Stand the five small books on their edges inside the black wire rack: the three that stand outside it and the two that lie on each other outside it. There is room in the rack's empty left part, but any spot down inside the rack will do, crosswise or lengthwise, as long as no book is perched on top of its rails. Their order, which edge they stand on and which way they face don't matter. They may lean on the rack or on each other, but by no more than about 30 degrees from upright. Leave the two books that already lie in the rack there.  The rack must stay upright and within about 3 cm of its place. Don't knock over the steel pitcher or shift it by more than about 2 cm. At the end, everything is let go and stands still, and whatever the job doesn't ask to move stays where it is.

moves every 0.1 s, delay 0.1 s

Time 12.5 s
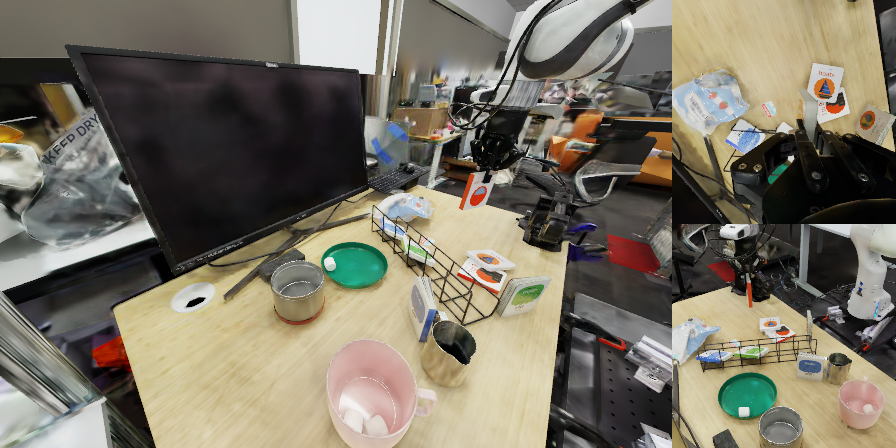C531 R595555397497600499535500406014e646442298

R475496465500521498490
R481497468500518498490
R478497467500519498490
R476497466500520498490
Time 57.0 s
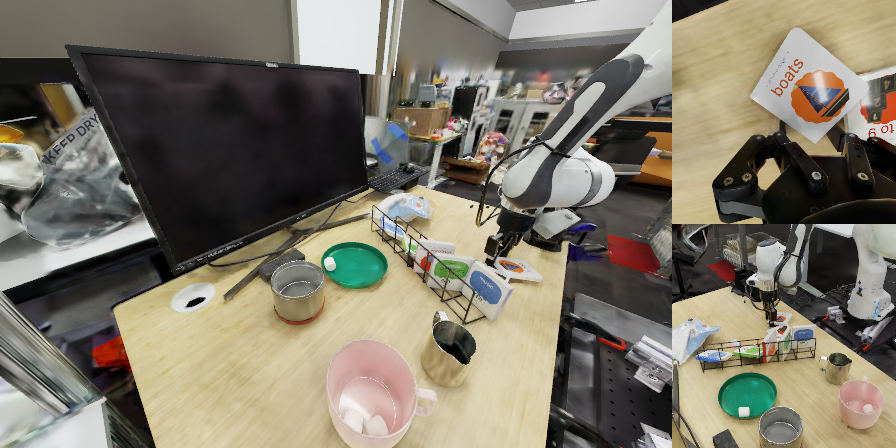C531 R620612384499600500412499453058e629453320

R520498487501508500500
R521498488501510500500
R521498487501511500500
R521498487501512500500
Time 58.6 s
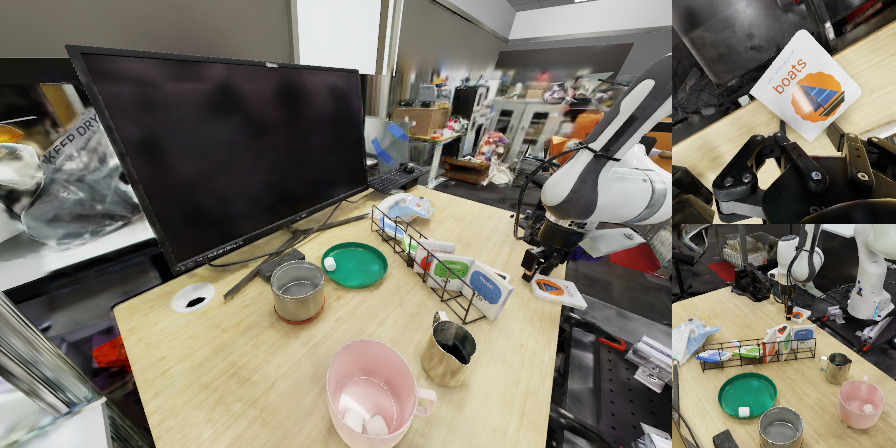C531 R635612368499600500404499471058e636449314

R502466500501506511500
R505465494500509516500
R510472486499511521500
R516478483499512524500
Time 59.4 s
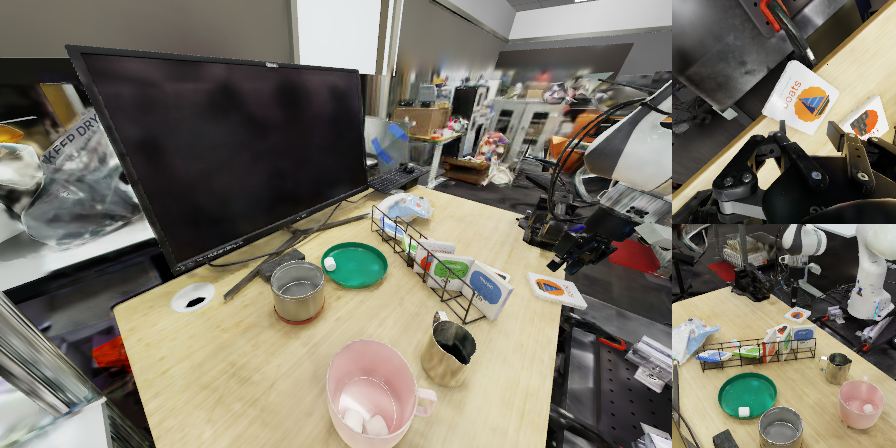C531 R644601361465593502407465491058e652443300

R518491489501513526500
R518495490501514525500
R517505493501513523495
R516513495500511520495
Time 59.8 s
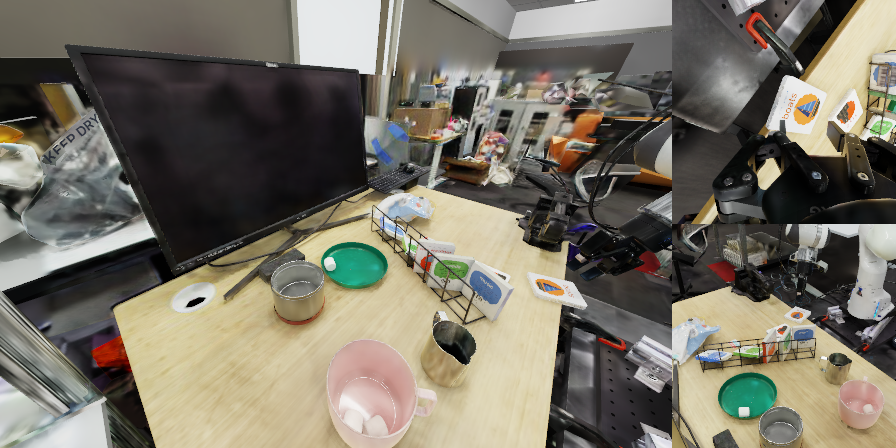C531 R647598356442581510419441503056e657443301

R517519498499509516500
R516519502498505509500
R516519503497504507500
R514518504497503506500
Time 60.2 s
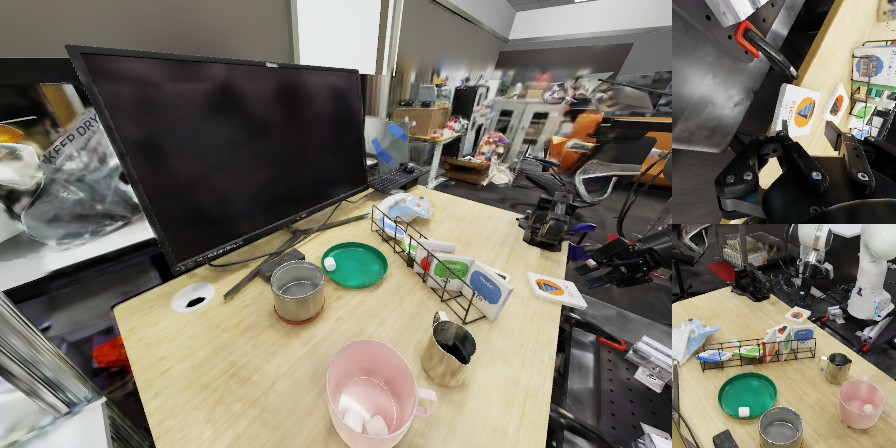C531 R649601354432571515429430508053e657446310

R514516504498504506500
R515516503498504506500
R514516502498504506500
R514516502498504506500
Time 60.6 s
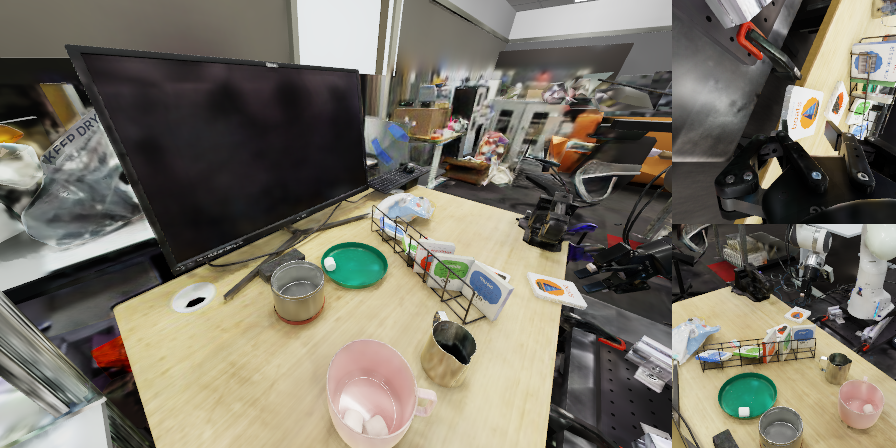C531 R650603354428567517434426511053e657449319

R513515502499503505500
R511512503499502503500
R509510503
R507508504
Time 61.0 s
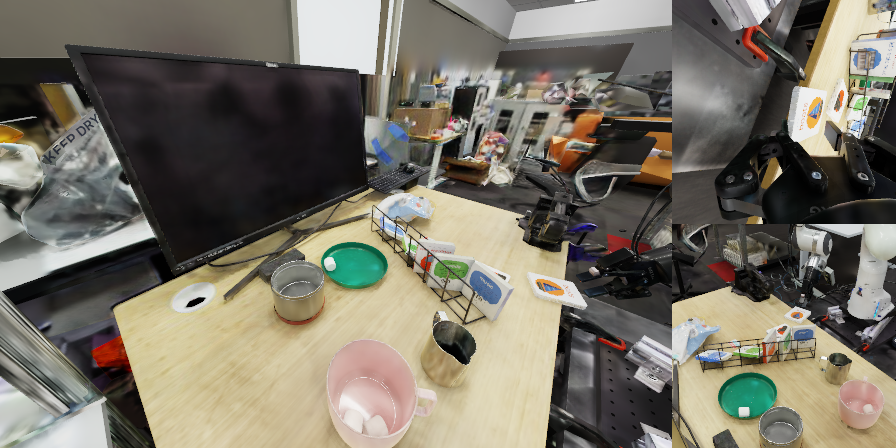C531 R652606354425564519437423513053e657452325

R506506504
R506505504
R506505503
R504504502
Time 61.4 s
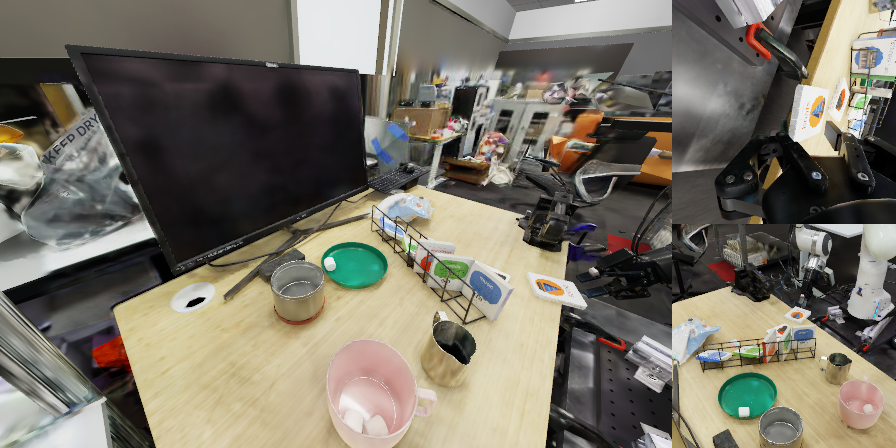C531 R653606354425564519438423513053e657454327

R502503501
hold
hold
hold
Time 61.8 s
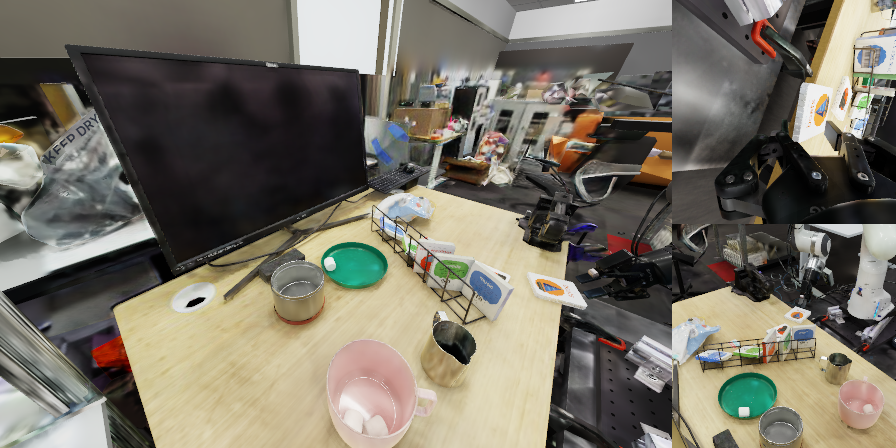C531 R653608355425564518438423514053e657455329

R500498500
R500498500
R500498500
R500498500
R500498500
R500498500
R500498500
R500498500
R500498500
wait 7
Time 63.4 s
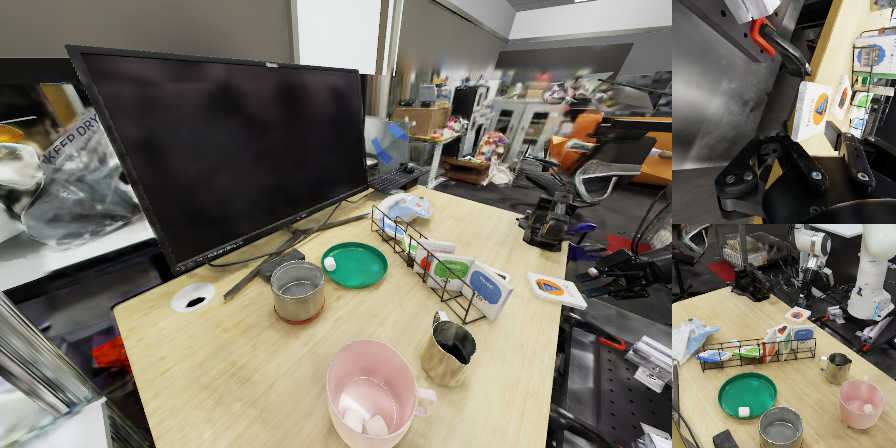C531 R653607355425564519438423514053e658455328

hold
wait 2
R495504498499505500500
R489507496499511500500
R484511496500515500500
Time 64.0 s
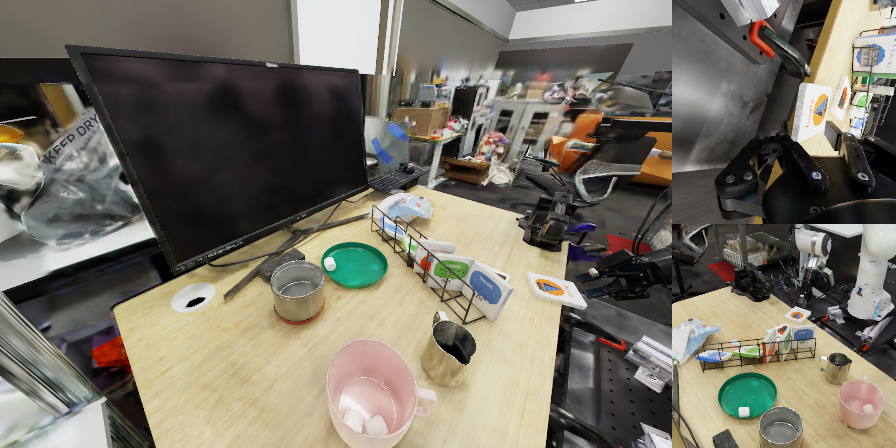C531 R653607355426563522439423517053e657454328

R480514495500515499500
R479517498500509498500
R481520501499504497500
R487518502499501497495
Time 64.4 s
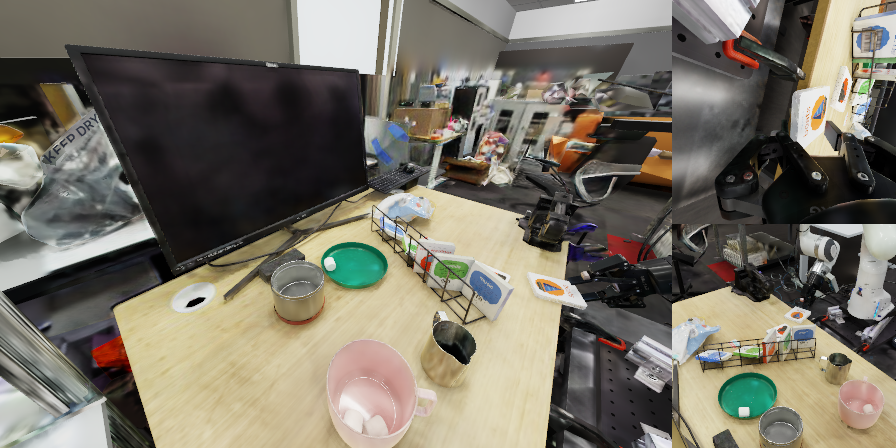C531 R647609354428562532443421524053e657455329

R493516501498499497495
R497514498498498497485
R500511498498498497489
R501509499499498497480
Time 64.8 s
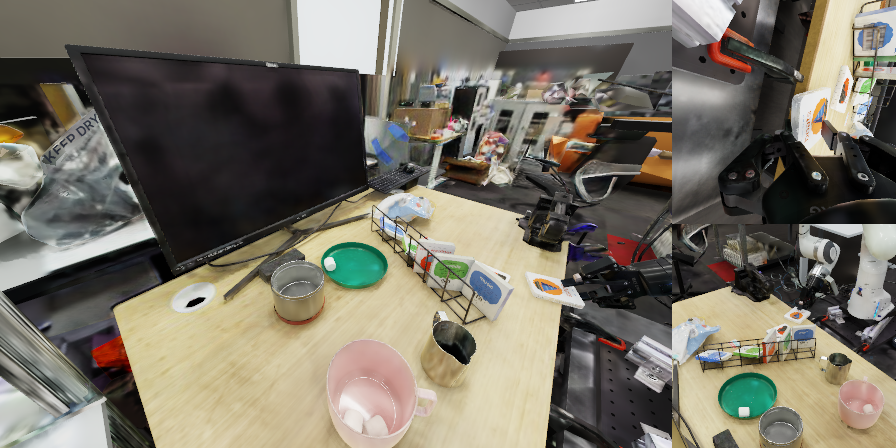C531 R645610355428562533444421525036e656455330

R501507499499498497488
R500504499499498497480
R500500499499498497489
R498494500499498497477
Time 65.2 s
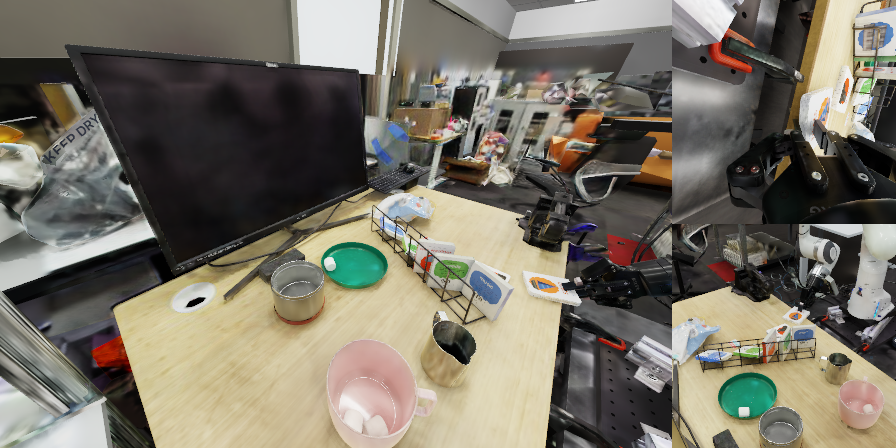C531 R645610355428562533444421525022e656455329

R496489500499498497479
R493482501498498497479
R490477501498498498480
R484470503497496495481
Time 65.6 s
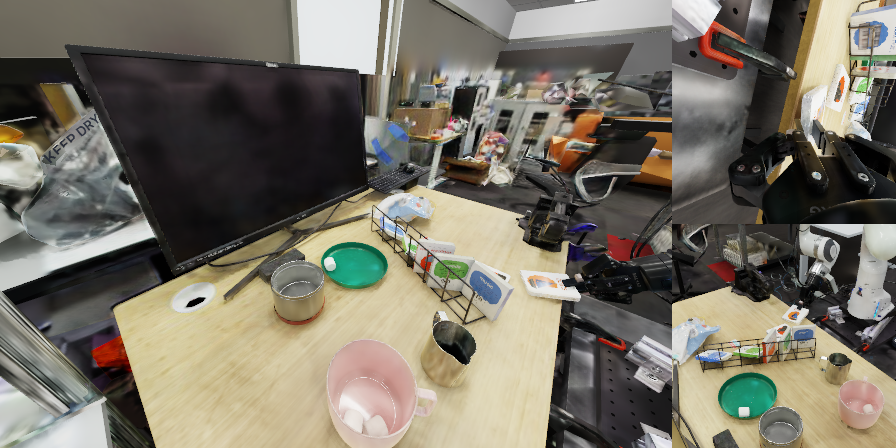C531 R644606356429562533443422524018e656451322

R479464505498494491482
R470451508498491487484
R463439511499489485485
R460435511500488483486
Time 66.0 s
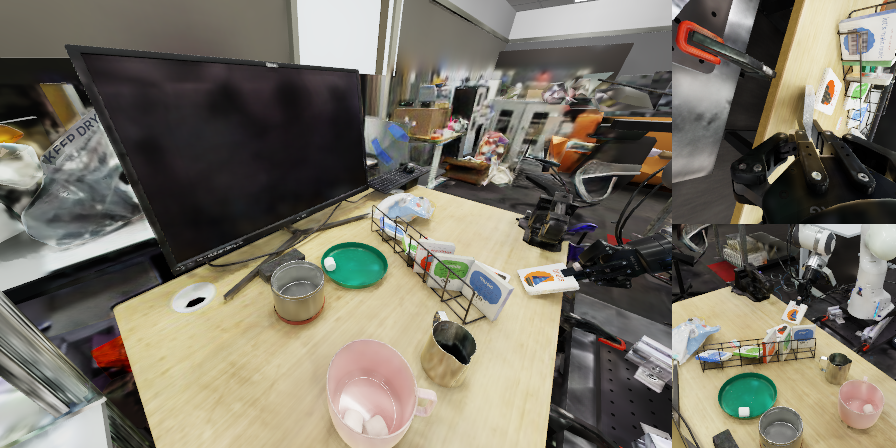C531 R639596358433570524433429522012e657444301

R462434510502488482488
R467439506504488481489
R474446501503487479489e464515401
R481453496501486476490e462520413
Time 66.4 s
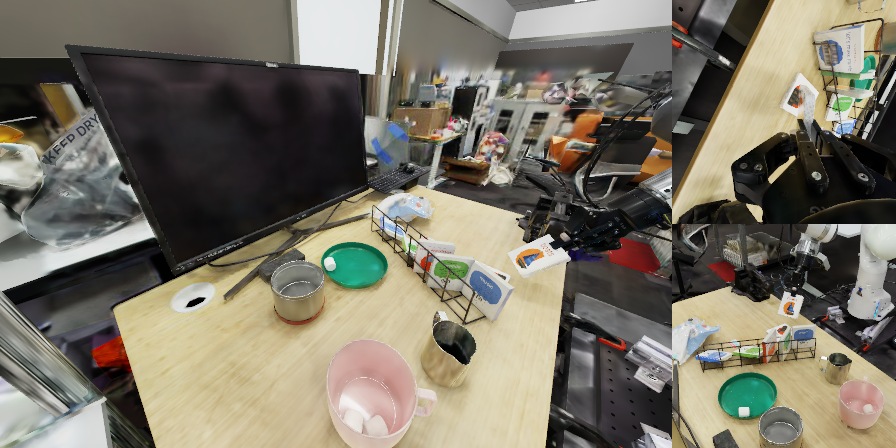C531 R627578361442580516420441509012e656443270

R481454494500486476490
R478457492499486477490
R476459492499485478490
R471464491498485479490
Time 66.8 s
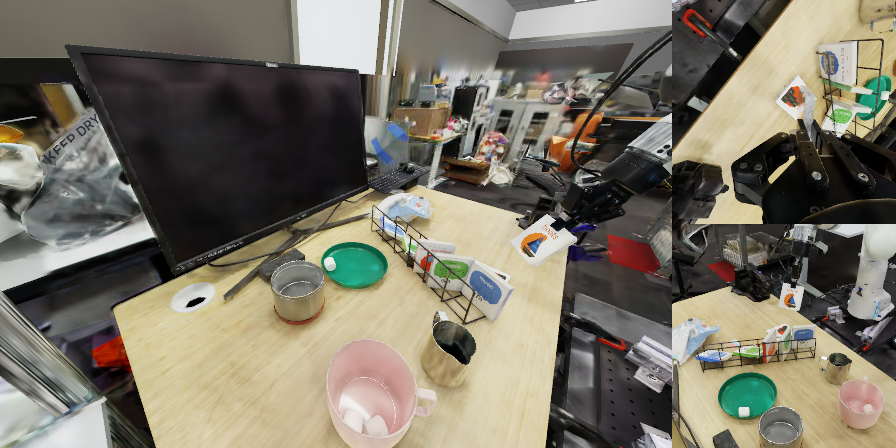C531 R622566360462592510408462495012e648448250

R467469490498486480490
R461478487497488483490
R455484484497489486490
R451489481496490488490
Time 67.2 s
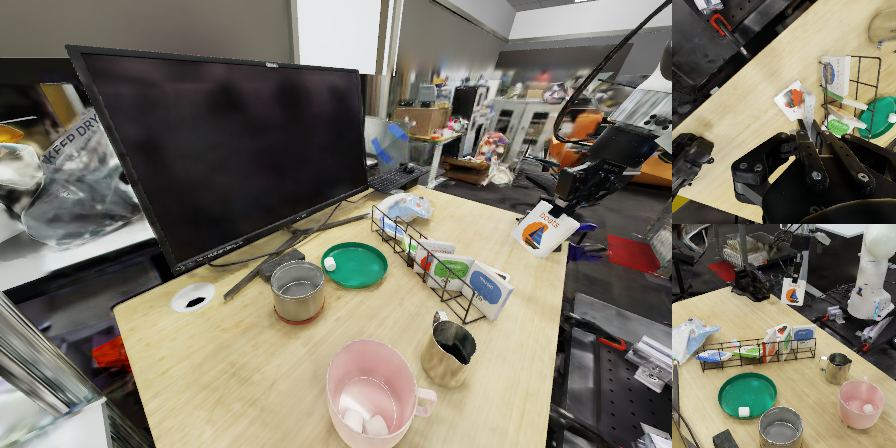C531 R614558358478597508403480484012e645453242

R447494479496491489490
R445498477496491490490
R444501476496491490490
R456502480496493493490
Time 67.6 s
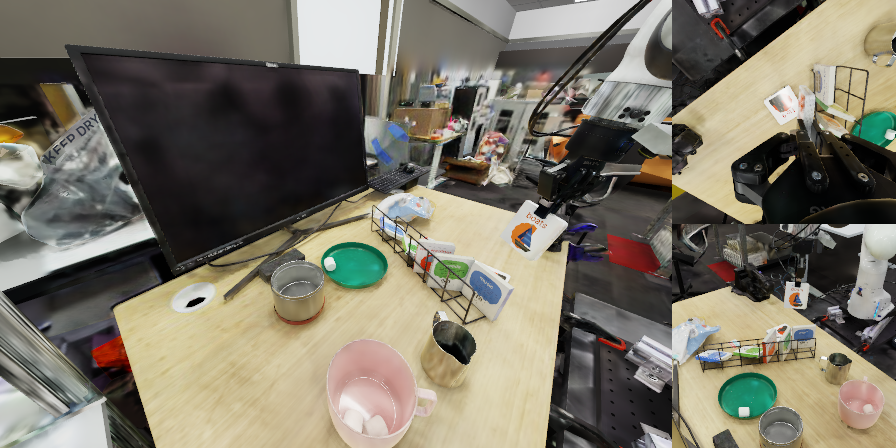C531 R601556353488599507403490477012e644454240

R455504480495493493490
R455504480495493493490
R453505479495493493490
R455504480495494493490
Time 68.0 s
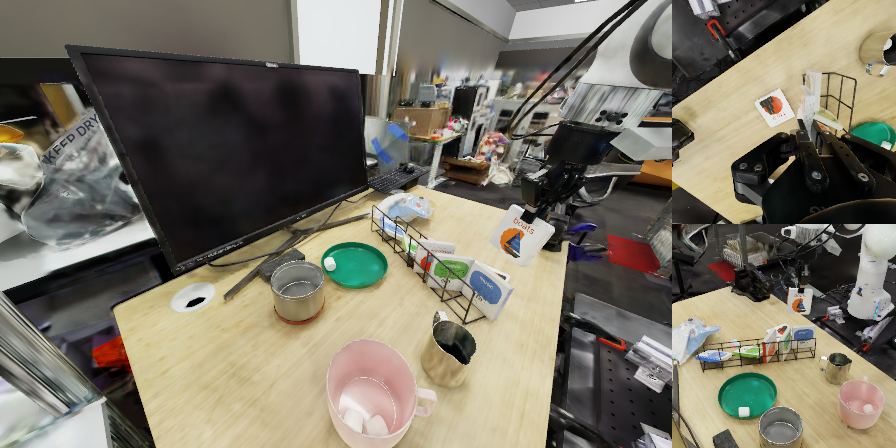C531 R592557349495600507404497472012e643453241

R463503483494495495490
R467503484494495496490
R471503485494496497490
R472503485495496497490
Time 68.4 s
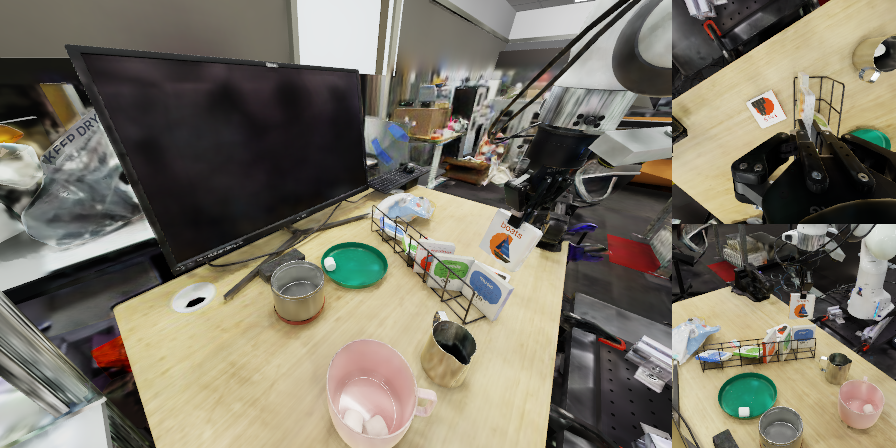C531 R586558346499600506405501469012e642452243

R474502486495496497490
R475502486495496497490
R476502486495497497490
R477502486495497497490
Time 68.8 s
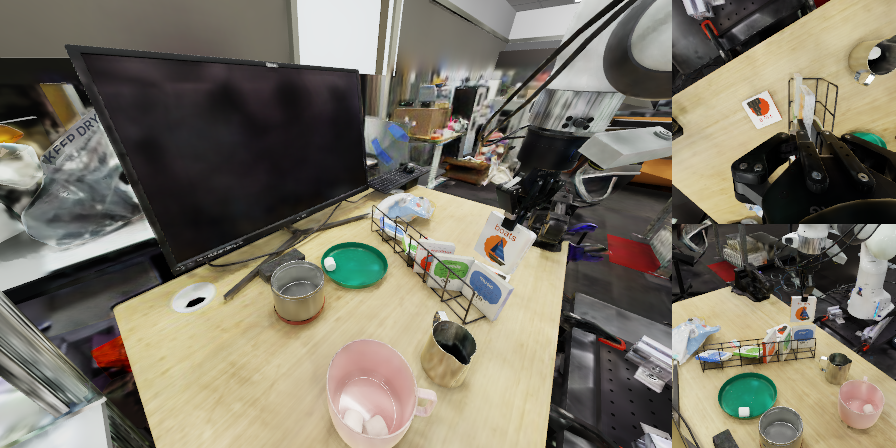C531 R582558345501600506405503467012e641451245

R477502487495497497490
R480501488496497497490
R483501490496497498490
R485501491496498498490
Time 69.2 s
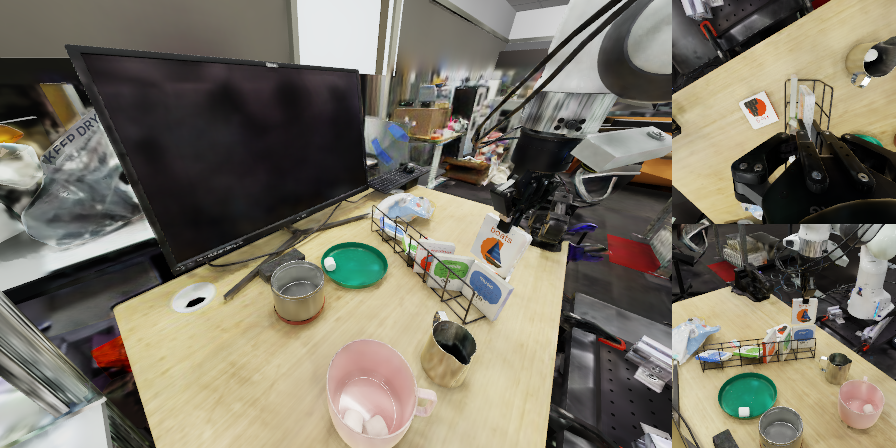C531 R580558344502600506406504467012e640451246

R487501491495498499490
R487501491495498499490
R487500491495498499490
R488500493496498499490
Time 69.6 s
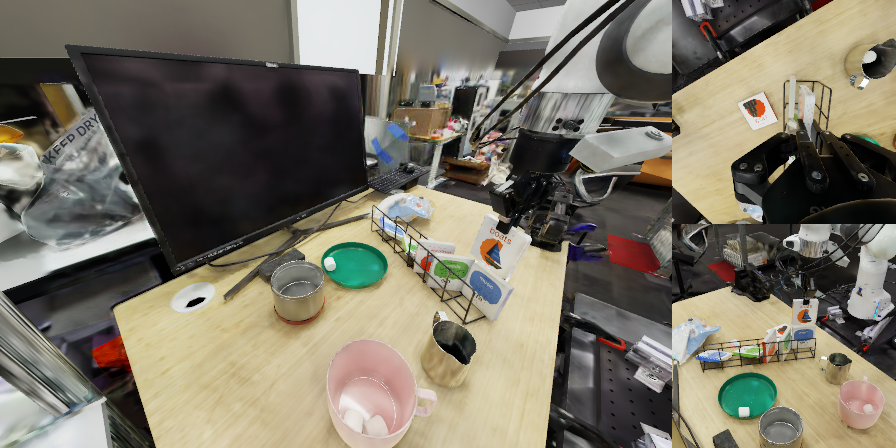C531 R578558342503600504406504466012e640450247

R491500496
R496501498
hold
hold
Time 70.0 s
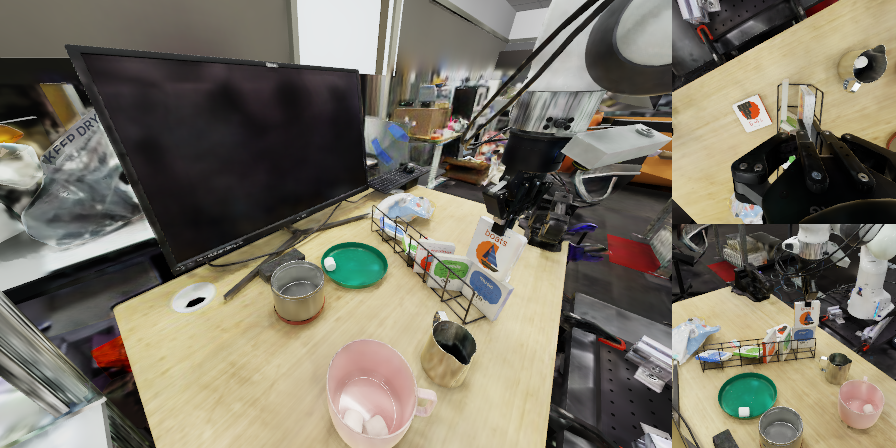C531 R576559341503600501407504464012e640449249

hold
hold
hold
hold
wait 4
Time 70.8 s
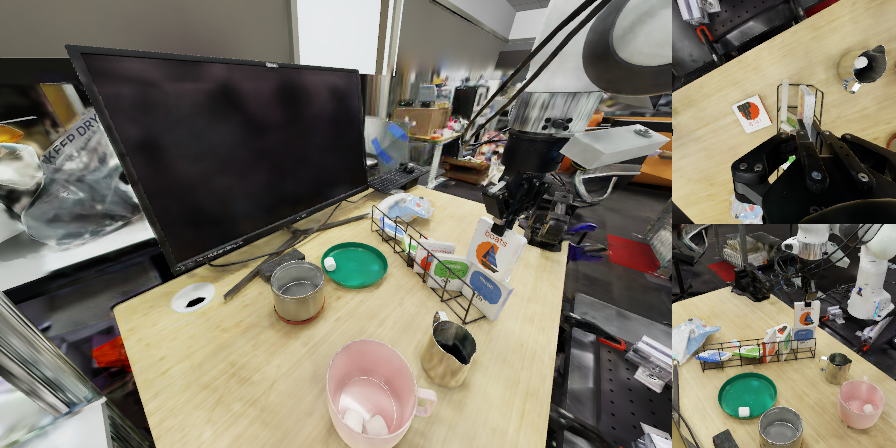C531 R576559341503600501407504464012e639449249

hold
hold
hold
hold
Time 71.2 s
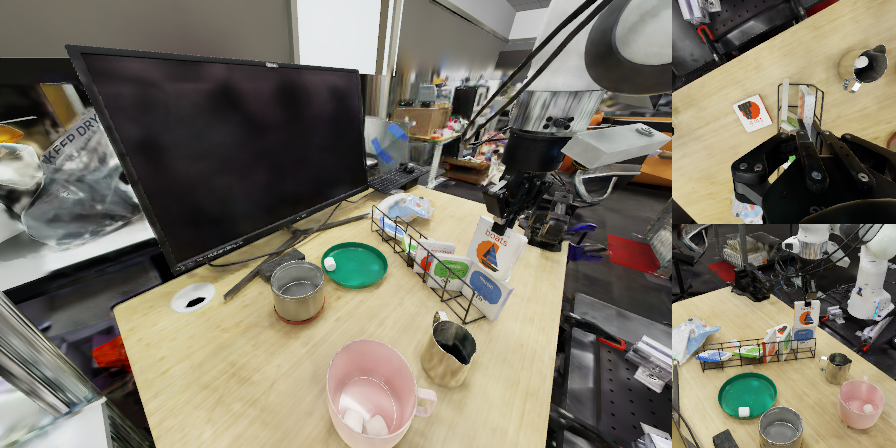C531 R576558341504600502407504464012e639449249

hold
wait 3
R499510501
R499521502
R499532502
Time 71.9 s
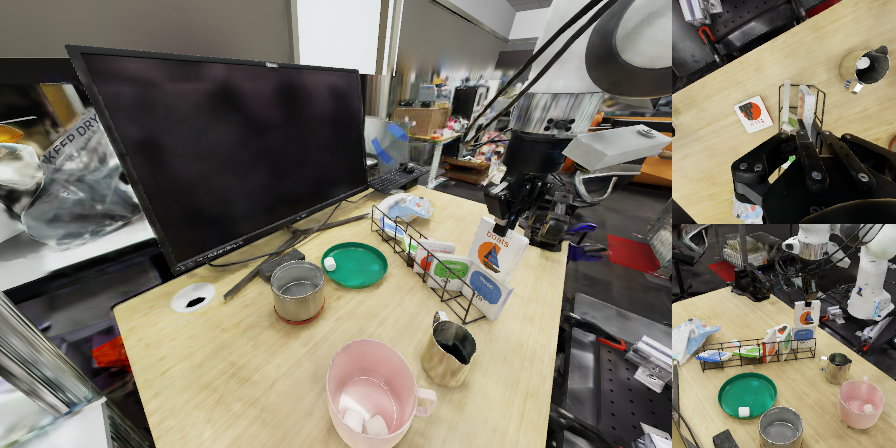C531 R577560341504600502407505464012e639449249

R497540504
R496543504
R494544504499501503490
R493543503499501503490
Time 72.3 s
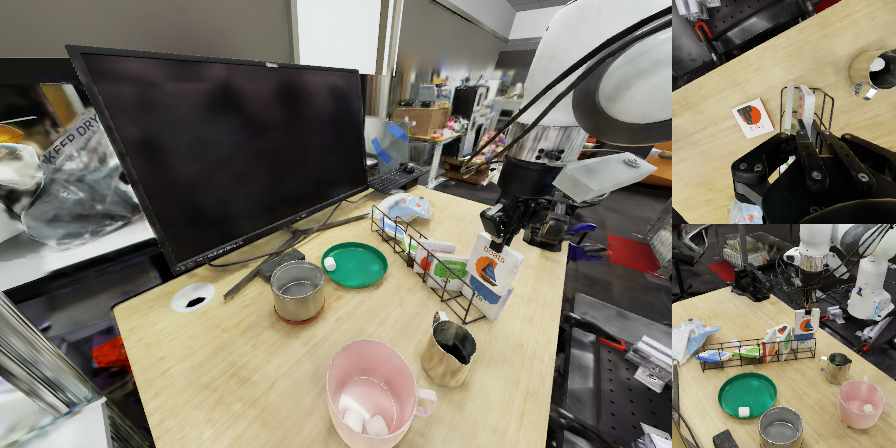C531 R578571341506600503407507463012e636448254

R493540503499501503490
R493532502499501503490
R493527503
R493523503
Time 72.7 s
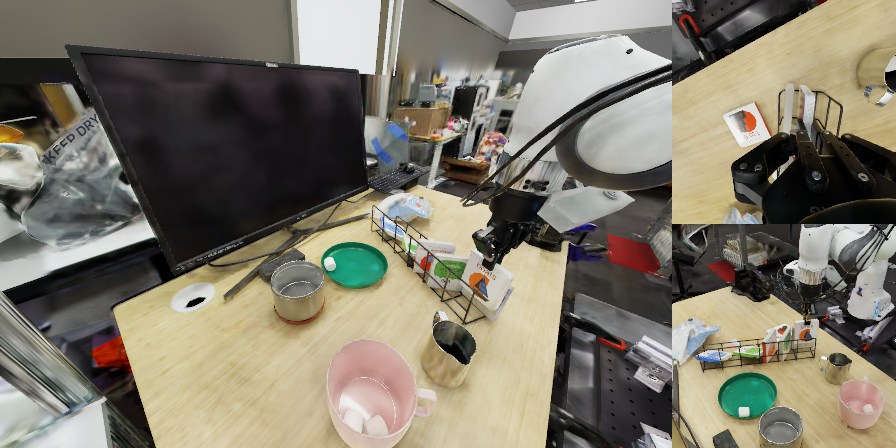C531 R578580341505600503407505463012e634446262

R494520504
R494518503
R494515503
R495513503
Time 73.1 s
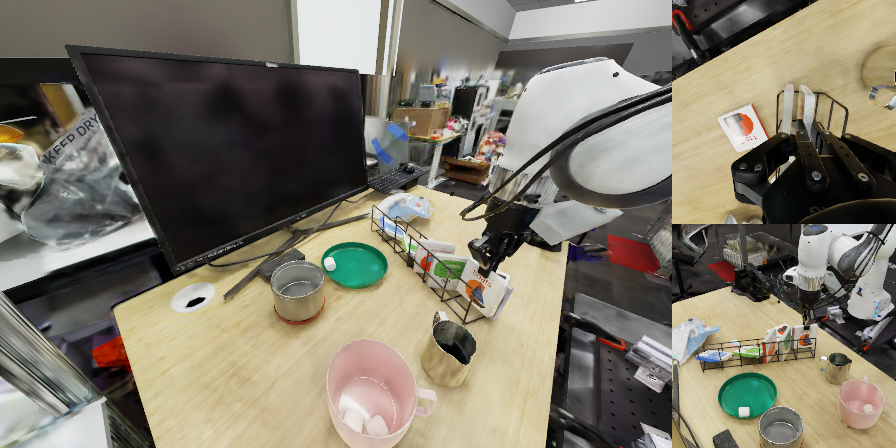C531 R578585341505600502407505463012e632445268

R495513504
R496512505
R496512506
R495509505
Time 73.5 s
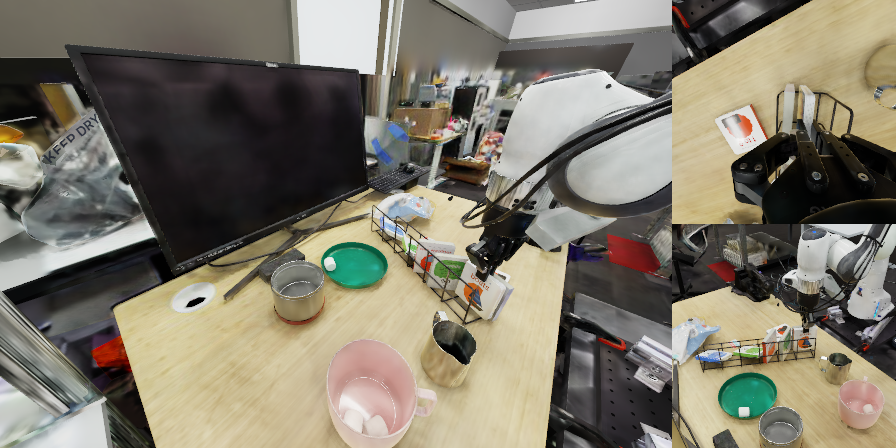C531 R578587342505600503407506463012e631444272

R495507504
R494504503
R494503503
R494502503
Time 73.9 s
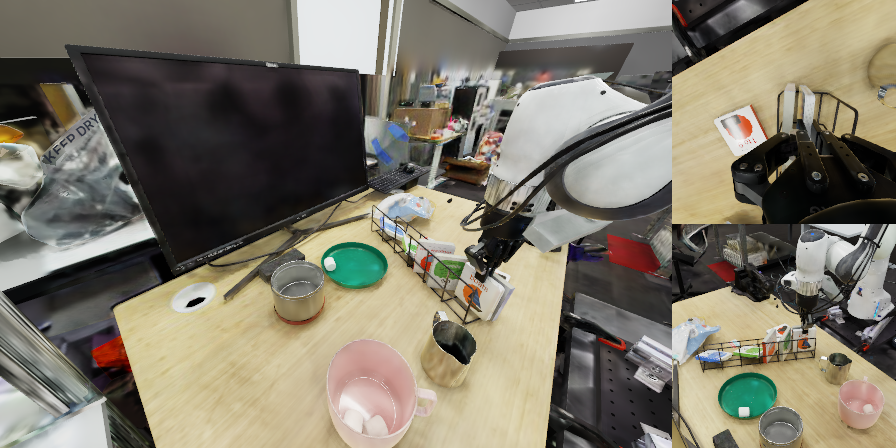C531 R578588342505600502407505463012e631444275

R494502503
R495502502
R496502501
R498501500
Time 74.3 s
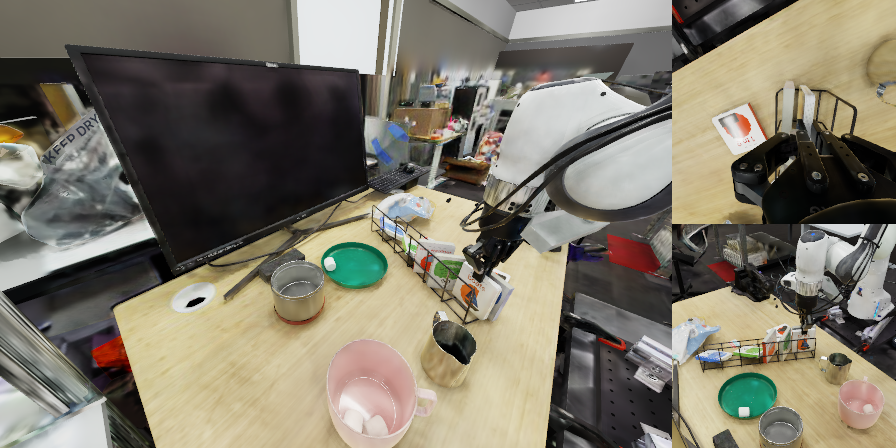C531 R577589343503600503407504464012e631444276

hold
hold
hold
hold
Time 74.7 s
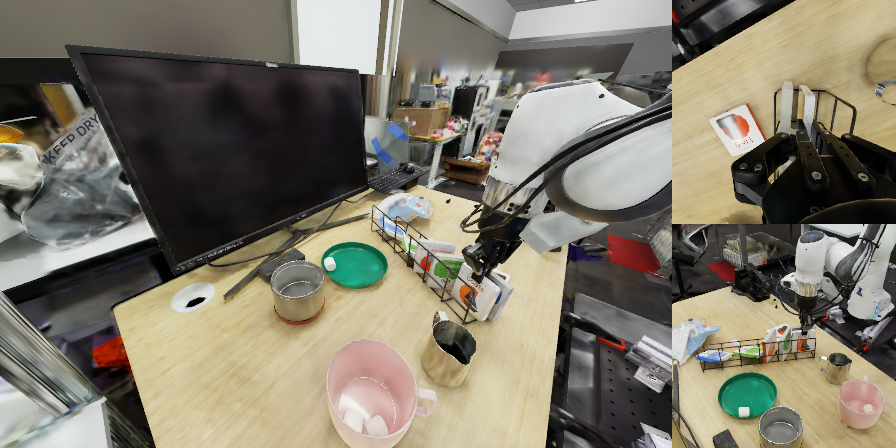C531 R577589343503600502407503464012e631444277

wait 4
R501500500500500499514
R501500499500500499508
R500497500500500499508
R500494500
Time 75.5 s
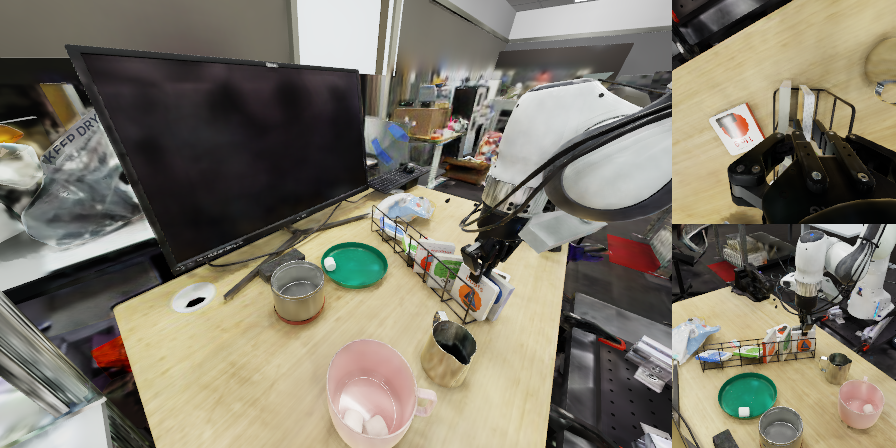C531 R577589343503600502407503464020e631444277

R500481500
R501468499
R504465502500496500500
R506465506501491502500
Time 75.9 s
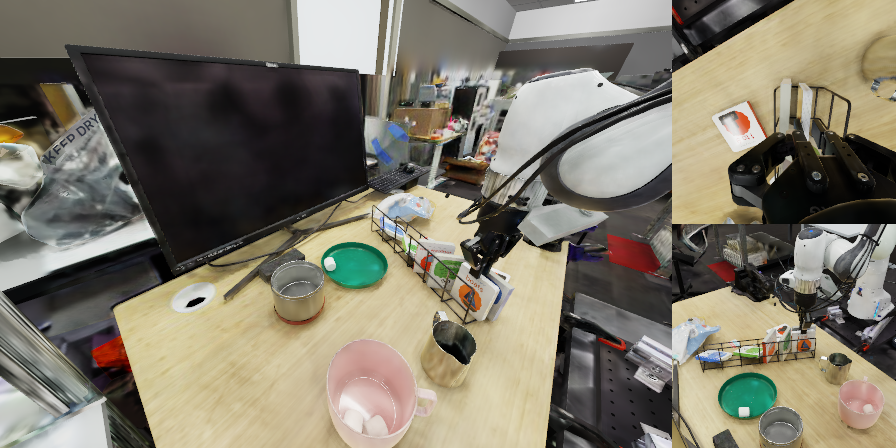C531 R576585344503600502407504465020e632444274

R510476510501484503500
R514486513501479504500
R517495515501475505508
R518501516500474506508
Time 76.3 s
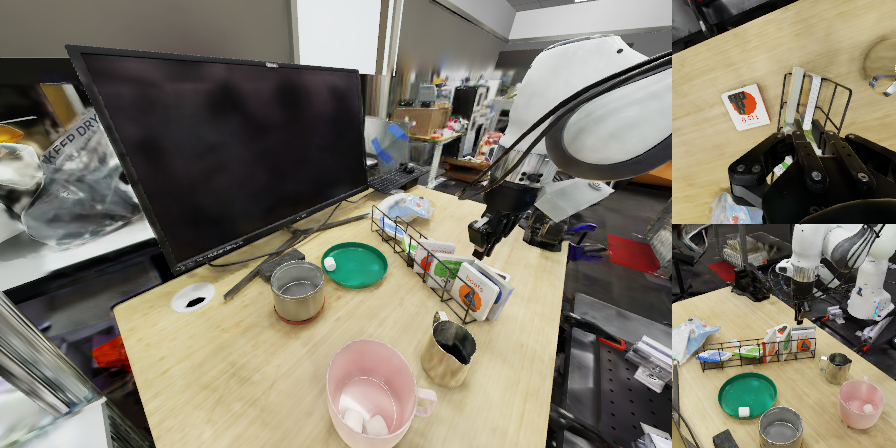C531 R578577349501600505413503451021e634445267

R517503518501473507513
R515505518501472507507
R514507518501472508513
R513508518501472508508
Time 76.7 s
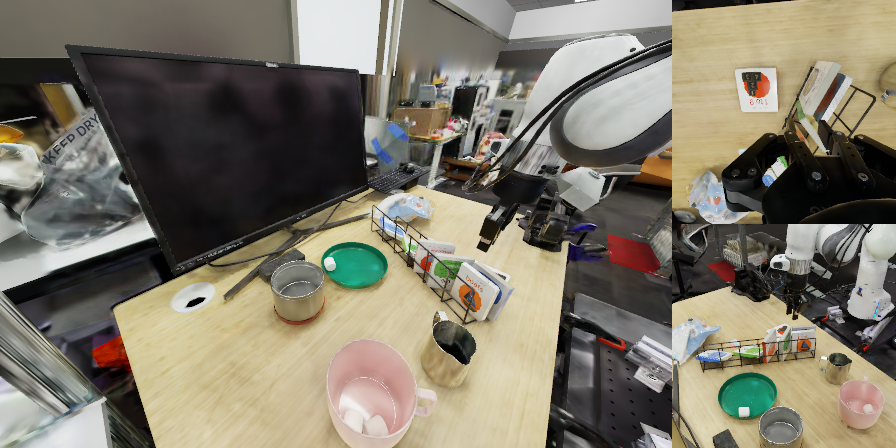C531 R583576356494600507431500428038e637443270

R513508518501472508513
R513508518502472507507
R511509518502472507513
R511510517502472507507
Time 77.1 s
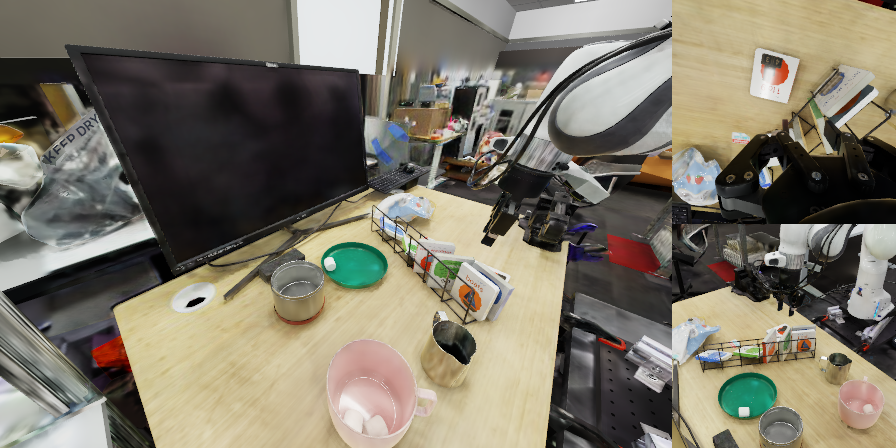C531 R588576363486599506453499412054e639442276

R508513515502472507513
R506515515502472508507
R504522514502475507513
R503529515501478506507
